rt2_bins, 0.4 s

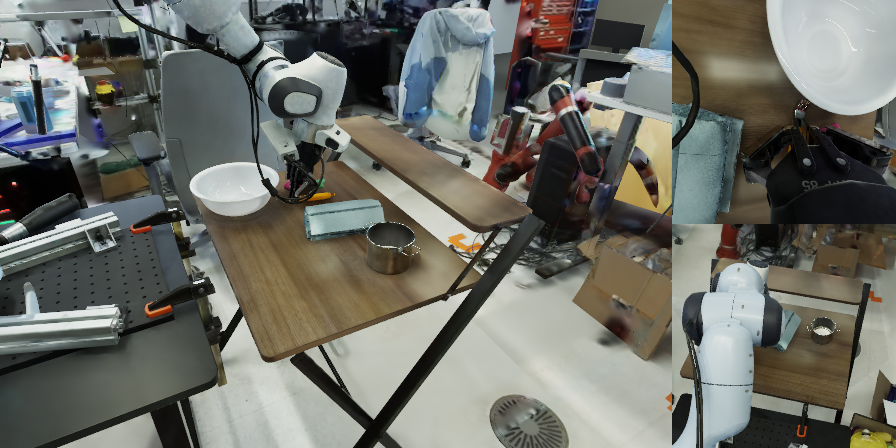R 623 185 19, -22 17 -96, -4 98 19, 11. Camera 324 -695 520, 36 77 -53, 90 -43 0

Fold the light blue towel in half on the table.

0 124 119 128 128 128 136 255
